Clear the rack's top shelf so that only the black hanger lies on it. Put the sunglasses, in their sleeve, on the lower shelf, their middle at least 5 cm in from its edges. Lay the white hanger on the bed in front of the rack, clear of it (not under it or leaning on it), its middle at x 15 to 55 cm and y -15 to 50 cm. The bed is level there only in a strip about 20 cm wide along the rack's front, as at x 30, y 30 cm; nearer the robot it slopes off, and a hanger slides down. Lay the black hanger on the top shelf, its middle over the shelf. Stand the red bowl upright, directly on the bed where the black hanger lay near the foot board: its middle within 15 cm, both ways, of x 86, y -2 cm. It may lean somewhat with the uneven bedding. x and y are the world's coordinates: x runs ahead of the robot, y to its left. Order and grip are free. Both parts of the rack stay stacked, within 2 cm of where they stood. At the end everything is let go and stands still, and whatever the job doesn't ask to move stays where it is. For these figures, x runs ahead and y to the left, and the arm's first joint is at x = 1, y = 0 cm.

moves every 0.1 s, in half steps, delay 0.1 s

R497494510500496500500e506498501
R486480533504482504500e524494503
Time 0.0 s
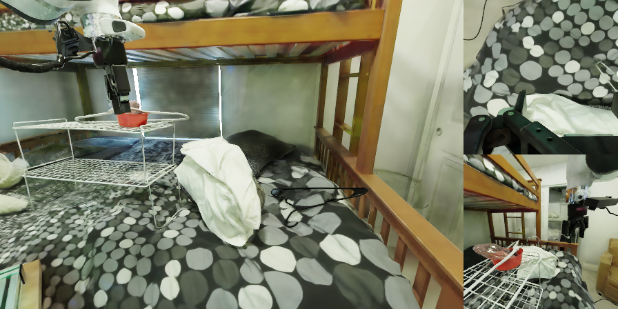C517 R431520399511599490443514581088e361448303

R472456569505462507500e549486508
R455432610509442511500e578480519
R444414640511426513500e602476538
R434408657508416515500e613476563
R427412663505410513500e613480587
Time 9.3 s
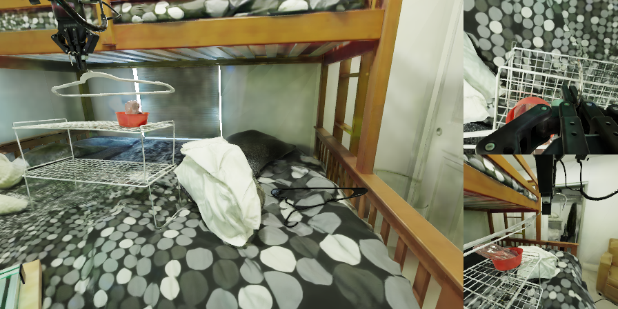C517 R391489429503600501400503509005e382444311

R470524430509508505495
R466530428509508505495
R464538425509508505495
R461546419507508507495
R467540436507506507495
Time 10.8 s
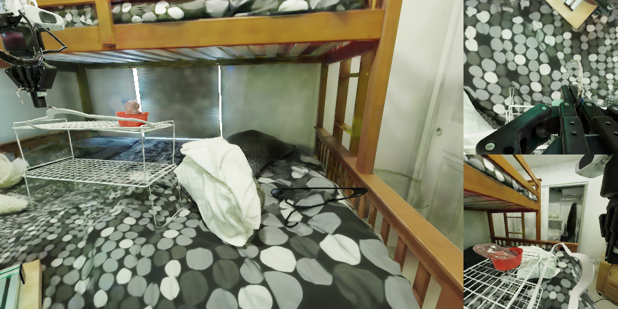C517 R381515398503600497403504522005e377452279

R479596492505502509495
R481580494505502509495
R482584498505502509495
R482586502503502506495
R481596504503502506495
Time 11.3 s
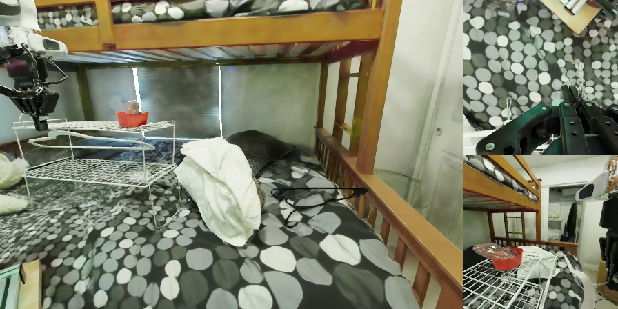C517 R380529396502600496403503523005e376452279

R481580504503502506495
R481586506503502508495
R481590508501502508495
R481600508501502508495
R481582508501502508495
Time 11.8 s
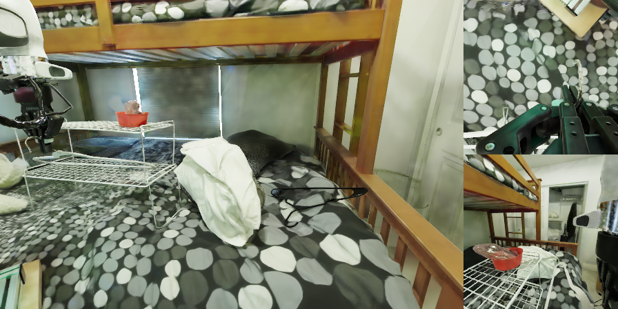C517 R380544396502600494403503524005e377451282

R481586508501502508495
R483588508501502506495
R483598508501502506495
R483582506501504506495
R483586504499504506495
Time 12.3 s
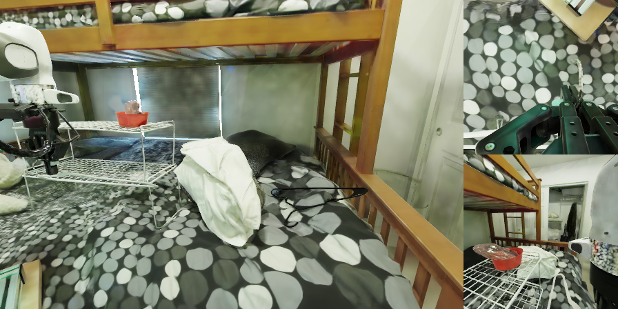C517 R379559396501600492403503524005e377448290

R483590506499504506495
R483598506499504506495
R483582506499504506495
R485586504499504506495
R487590507499504506495
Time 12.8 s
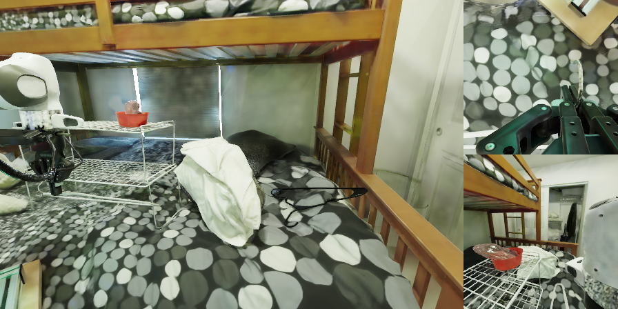C517 R378574397500599489403503524005e378445302

R487600505499504506495
R488584503499506506495
R490586499499506506495
R490590499499506506495
R491598495497506506495
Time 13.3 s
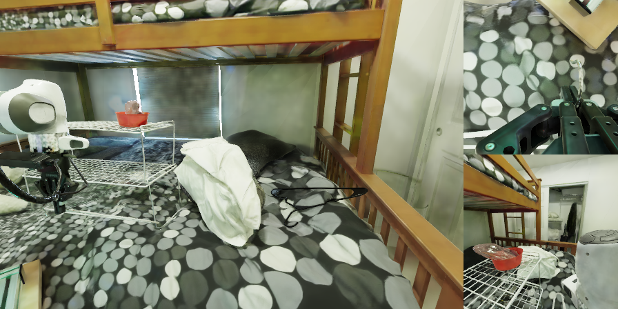C517 R377589397499599487403502524005e380444317

R493582493498506504495
R493586489498504504495
R495590487498504504495
R496596483496504504495
R498586482496504504495
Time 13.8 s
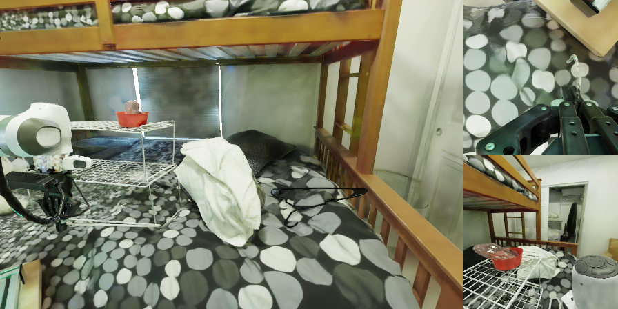C517 R376603395497599484403501525005e382446332

R500580482496504502495
R502570486
R503560490498504502495
R503552492
R505544494
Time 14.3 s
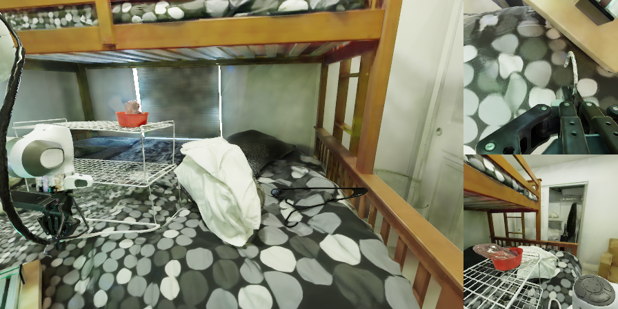C517 R375614392495598481403500525005e383450345

R506538497498502500495
R506534497
R508530497
R508530497
R511530495
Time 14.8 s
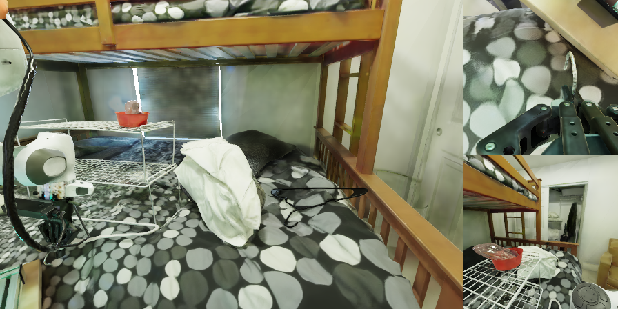C517 R374619391495598479403500525005e384453351

R510524497500504500495
R510518497
R510514497
R512510497
R512508497
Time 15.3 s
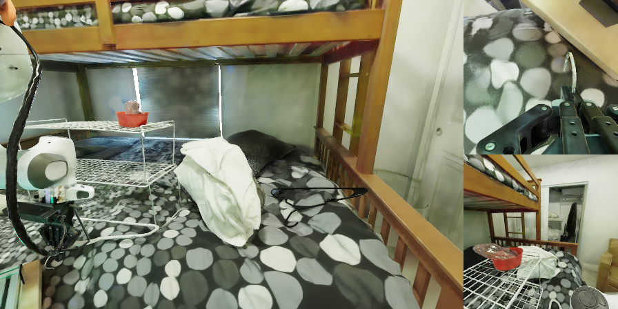C517 R374621391494598479403500525005e384455353

R510506499
R508504499
R504502498
hold
hold
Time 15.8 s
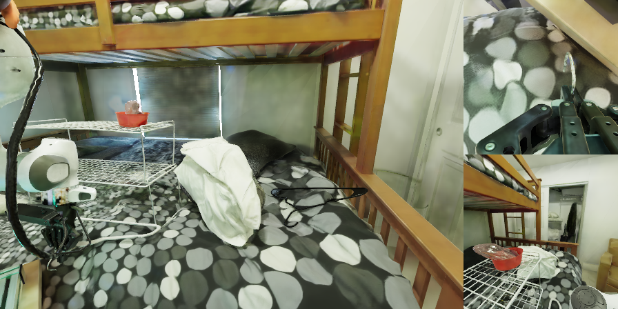C517 R375622391494598479404500527005e385455354

hold
hold
R500498498500498500531
R500496498500498500531
R500496498500498500530
R500494498500498500520
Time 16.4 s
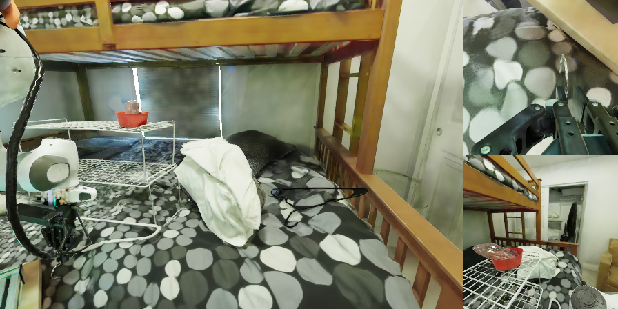C517 R375622391494598479404500527024e385455354

R502462504500498500511
R501430508
R504388517504496498500
R505352523506494497500
R505332527515490496500
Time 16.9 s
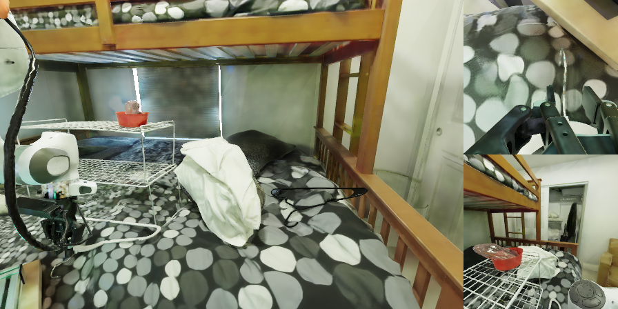C517 R376613394496598481404501526035e383451344

R505324525521486492500
R504324521525482491500
R504328515525480491500
R508334517525478489500
R512338519528478487500
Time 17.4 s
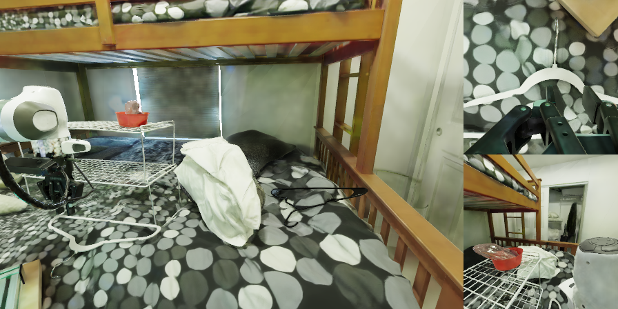C517 R377584403501600496402502518035e380445314

R515344526528476485507
R518348532528476485507
R522352539528476485514
R523354547528476485508
R528356556528476483515
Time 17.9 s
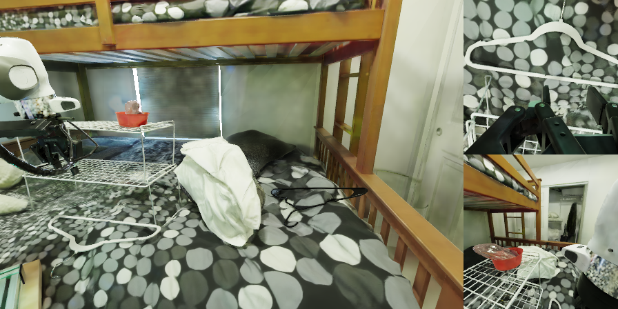C517 R380557413508598518400507506051e377448291

R533358562528476483509
R537360567526476483516
R538362571528476483509
R539364577528476483516
R541366581530474483509
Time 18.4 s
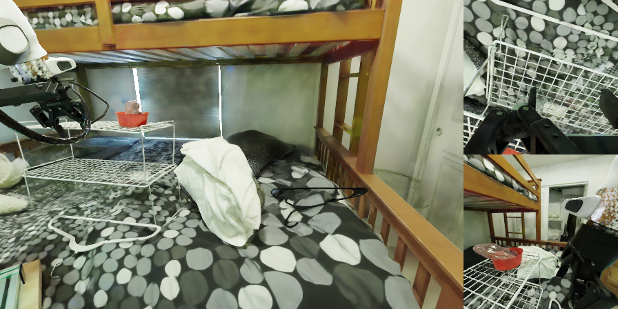C517 R385532425513591539401516495070e377450283

R544374592530476483515
R545384602530476483507
R542412608526480485509
R538440609520482486500
R535462613516484488500
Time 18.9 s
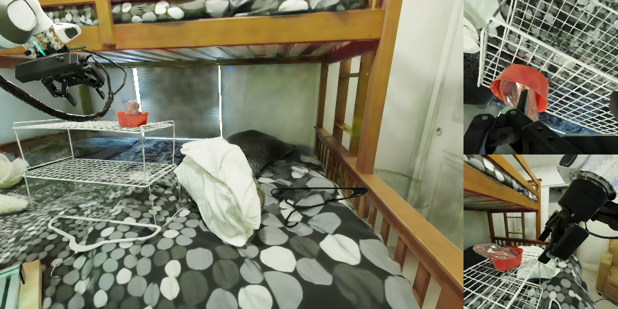C517 R392511440513580559404525487088e379449285

R528478588509488489500
R528488590507490491500
R527490596507492491500
R529490602509492491500
R526492588507492491500
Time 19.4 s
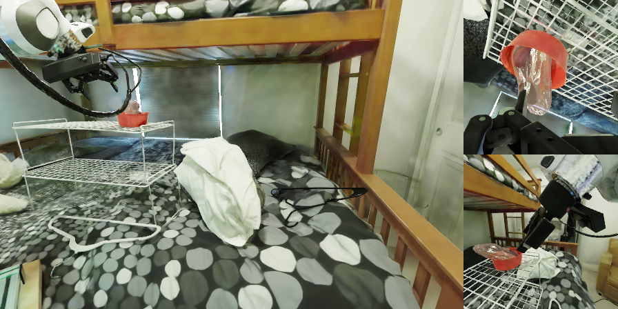C517 R396509454512575565406529484088e381446297

R525496581505492491500
R524494573505492493500
R520492567505494493500
R519492561505494493500
R514492554503494494500
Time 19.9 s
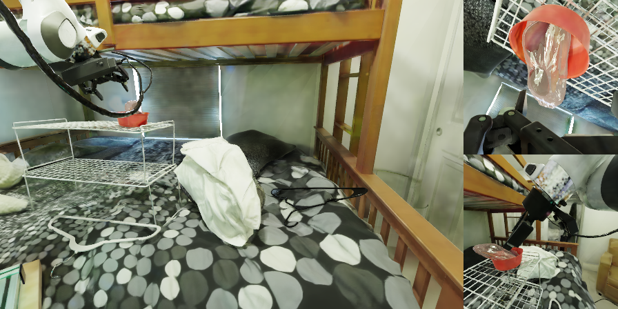C517 R399510465512573568407531483088e383444307

R513492546503494494500
R511490542503496494500
R510492539503496494500
R508492537503496494500
R510492537503496494500
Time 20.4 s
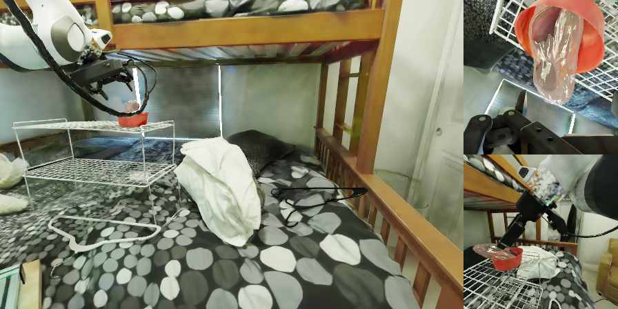C517 R400510470512571569407533482088e383444312

R508492531503496494500
R509492527501496494500
R508492521500496496500
R508492519
R506492517
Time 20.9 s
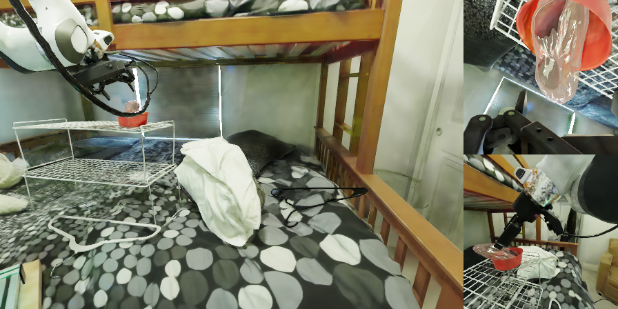C517 R401510472512571569407533482088e384444315

R504492517
R502494514
R501496510
R499498506
hold
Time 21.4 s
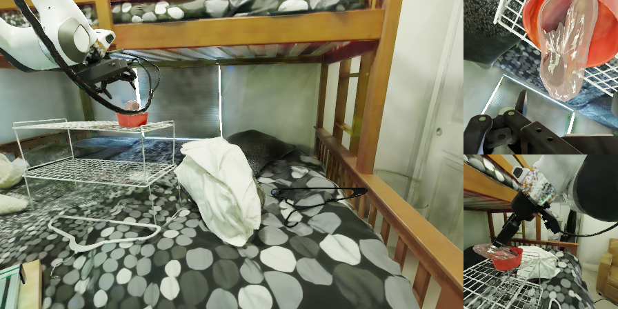C517 R401509474512571570408535481088e384444316

hold
hold
R498500496
R498500496
R498500496
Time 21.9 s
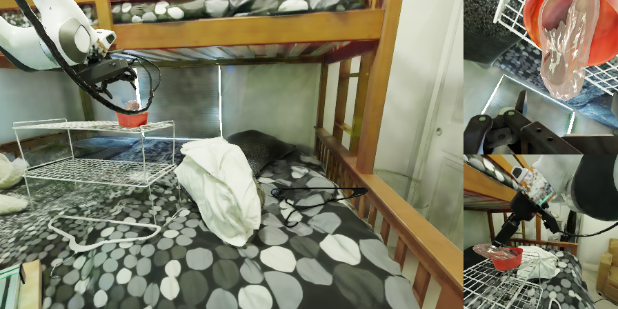C517 R401509474512571570408534481088e384444318

R498500496
R498500496
R498500496
R502518514
R505536531498498500500
R508556551496496502500
R512568572498494502500
R513564576
R512556574
R509546565
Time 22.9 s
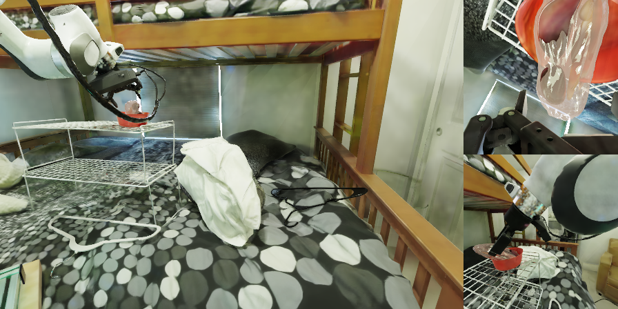C517 R403520481510573568408533478088e385445327

R506536557
R505520543
R505510529
R504502521
R502496514
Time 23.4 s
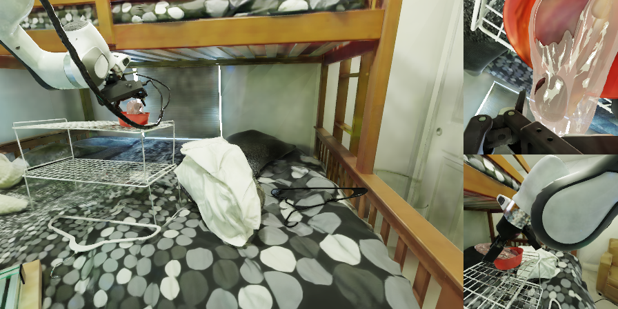C517 R403525487509573568408533477088e386447335

R503496512
R503498510
R501500508
R501502506
R500502504500500500460
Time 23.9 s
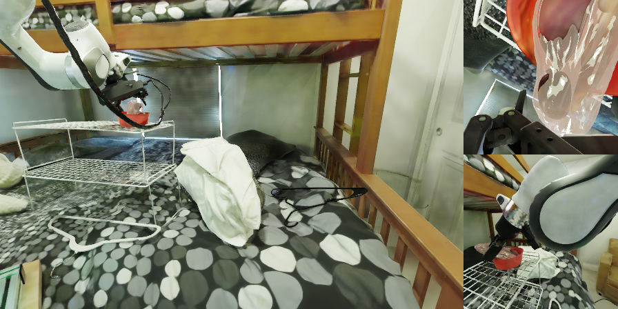C517 R404525488510572569408533478088e386447336

R500500502500500500460
R500498500500500500460
R500498500500500500460
R500500498500500500460
R500500498498500500460
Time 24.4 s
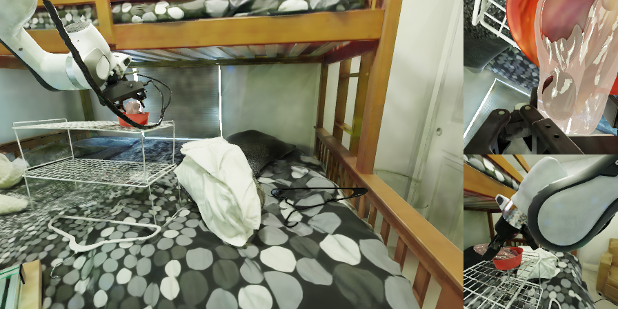C517 R404525489510572569408533478066e386447336

R500500498498500500460
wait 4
R500478498
R500456498
R499422492500504502490
R496396483500508504490
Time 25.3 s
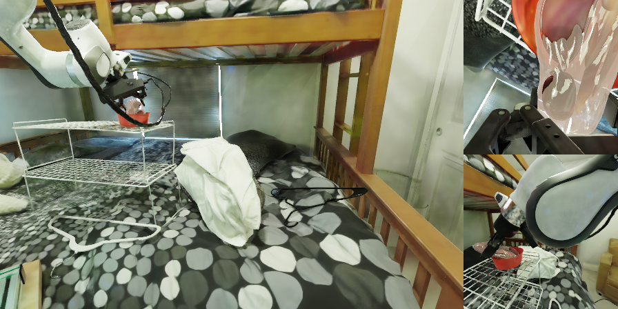C517 R404521490510572569408534478066e386447334

R492380463501522508490
R488374444500534514490
R486376432502544516490
R487380424502548518490
R493418441501536512490
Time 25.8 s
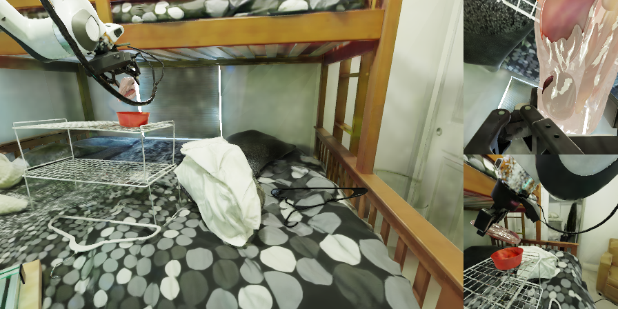C517 R402498484516572568404526495066e385445325

R501456460499524506490
R507490477500514502490
R511506489498510500490
R509512493498508500490
R507510493498506498490
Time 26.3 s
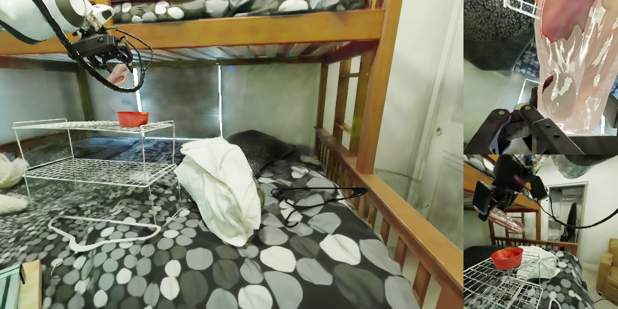C517 R401491479519572566403523503066e383444319

R503508494
R501506494
R500504496
R500502496
hold
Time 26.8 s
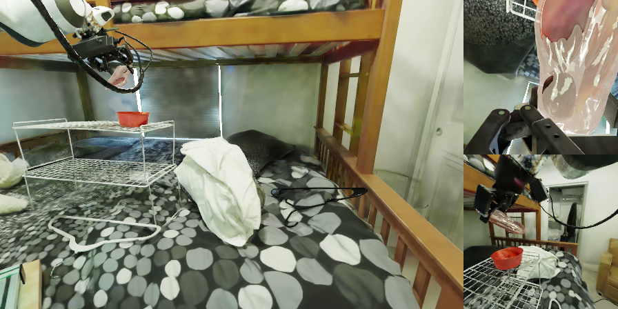C517 R402492479521572566403524505066e383444319

hold
R500498498
R500498498
R498498498
R498498498
R500498498
R498498498
R498498498
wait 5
R496502498e500500498
R487506488500502504490e499500490
R471512472497508508490e499500478
R455520455495512511490e498498464
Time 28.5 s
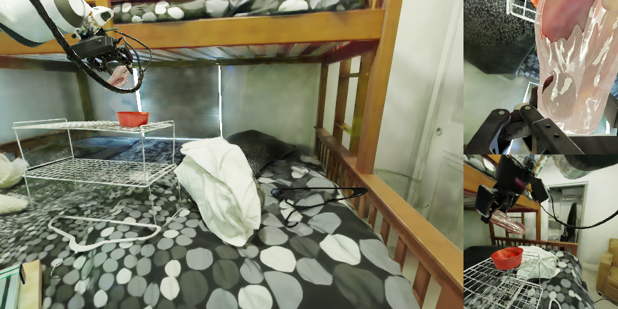C517 R401493478521573565403523506066e383444317

R439528435494518513490e498500447
R431534416492522515490e500500434
R429540399492528515490e503504420
R433544386494532515490e508506412
R440546376496536516490e515510405
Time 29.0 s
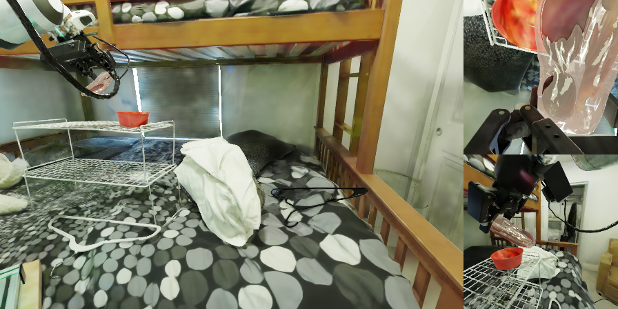C517 R388500465524577559403515519066e383445308

R446548371498538516490e523514402
R457548370500538514490e529518403
R467548371502538514490e537522406
R476546378507538513490e543526410
R485544388509536511490e548528419
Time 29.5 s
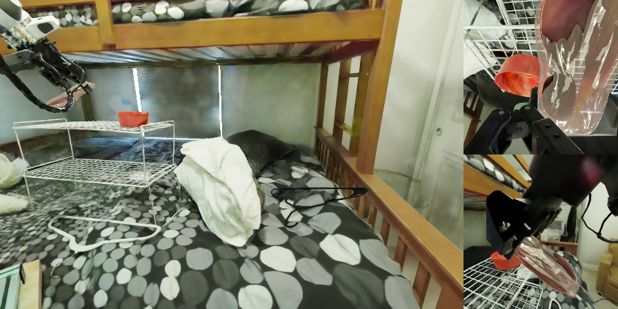C517 R379509442532579553410509542066e386447293

R492540398509534509490e549528427
R496534411511530509490e549528439
R498528427509526509490e546526451
R500520444509520507490e541520462
R500514462505514507490e531514475
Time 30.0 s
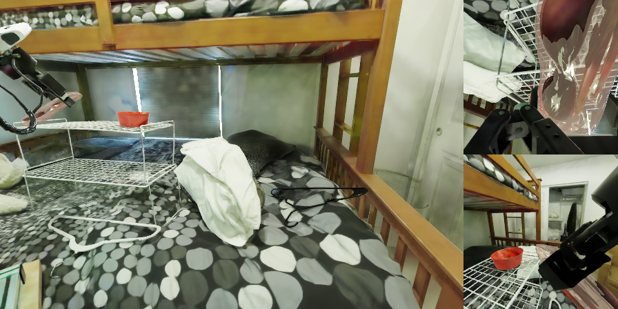C517 R378515427539577551419502559066e391451281

R500506480504508504490e523508489
R499502492
hold
hold
R496500500
